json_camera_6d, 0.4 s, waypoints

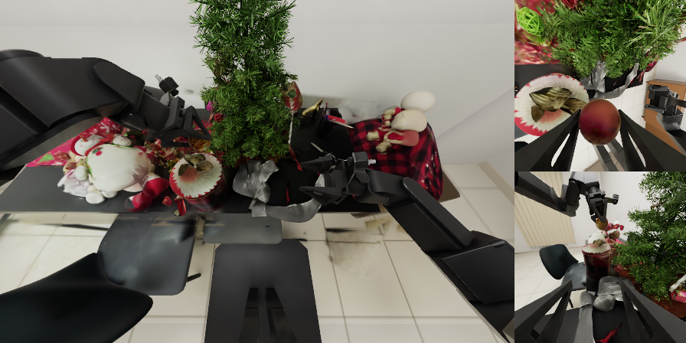R 126 13 382, -98 -15 13, 20 -83 53, 72. L -145 -80 359, 51 26 82, 86 -21 -47, 53. Base. Camera 559, 0 -49 -87
{"right": {"position": [0.126, 0.013, 0.382], "rotation": [-0.034, -0.546, -0.837, 0.195, -0.825, 0.530], "gripper": 0.072}, "left": {"position": [-0.145, -0.080, 0.359], "rotation": [-0.051, -0.941, 0.336, 0.859, -0.212, -0.465], "gripper": 0.053}, "base": [0.000, 0.000, 0.000]}

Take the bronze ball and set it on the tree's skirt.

{"right": {"position": [0.103, 0.016, 0.368], "rotation": [-0.012, -0.503, -0.864, 0.177, -0.851, 0.494], "gripper": 0.074}, "left": {"position": [-0.079, -0.050, 0.342], "rotation": [-0.028, -0.936, 0.351, 0.751, -0.251, -0.611], "gripper": 0.048}, "base": [0.000, 0.000, 0.000]}
